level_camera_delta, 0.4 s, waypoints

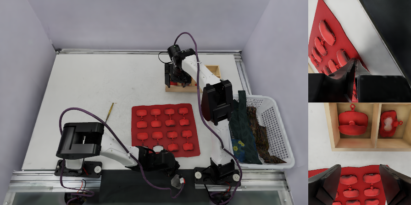R 127 854 608, 2 95 31, 100 -3 1, 65. L 94 927 258, 66 72 22, -51 64 -57, 0. Camera 944, 1 86 51, 100 -1 0

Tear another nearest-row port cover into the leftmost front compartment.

R481513332483496506499 L479522499500501508500
